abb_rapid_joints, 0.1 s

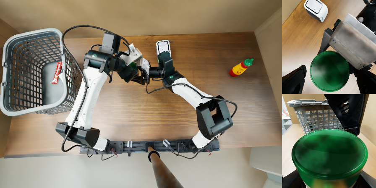R joints 26 106 67 14 -54 -21, 372 83 215, 12 96 -24, 99 -12 2, 68. L joints -17 99 106 -72 18 35, 368 87 274, 30 -43 -85, -83 -56 -1, 82. Camera 43 34 905, 29 1 -96, -2 -100 -2
T_ROB_R: MoveAbsJ [25.7,105.8,67.2,13.9,-54.4,-20.6], vmax, fine, tool0;
T_ROB_R: g_MoveTo 68.2;
T_ROB_L: MoveAbsJ [-16.8,98.9,106.2,-71.8,18.2,34.5], vmax, fine, tool0;
T_ROB_L: g_MoveTo 82.1;

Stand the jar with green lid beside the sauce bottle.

T_ROB_R: MoveAbsJ [25.3,105.5,68.3,12.9,-55.5,-21.9], vmax, fine, tool0;
T_ROB_R: g_MoveTo 27.0;
T_ROB_L: MoveAbsJ [-16.8,98.9,106.8,-72.1,18.3,34.6], vmax, fine, tool0;
T_ROB_L: g_MoveTo 82.6;
